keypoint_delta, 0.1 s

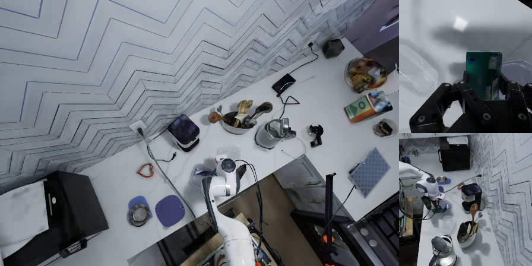R 136 1249 125, 1 100 -3, -58 -2 -81, 52. Camera 1348, 0 95 30, 100 0 0

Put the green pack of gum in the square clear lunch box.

R461496482488499506508501504
